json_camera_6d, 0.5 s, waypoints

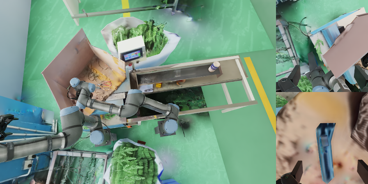R -513 59 1430, 0 46 89, -100 3 -1, 88. L -755 207 870, 4 11 99, 32 -94 9, 87. Camera 1447, 0 -30 -95
{"right": {"position": [-0.513, 0.059, 1.430], "rotation": [0.031, 0.886, -0.463, -1.000, 0.029, -0.011], "gripper": 0.088}, "left": {"position": [-0.755, 0.207, 0.870], "rotation": [-0.946, -0.317, 0.072, 0.323, -0.942, 0.087], "gripper": 0.087}}

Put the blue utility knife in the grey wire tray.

{"right": {"position": [-0.510, 0.081, 1.473], "rotation": [0.074, 0.883, -0.463, -0.997, 0.071, -0.024], "gripper": 0.060}, "left": {"position": [-0.755, 0.207, 0.871], "rotation": [-0.946, -0.317, 0.071, 0.323, -0.943, 0.086], "gripper": 0.087}}
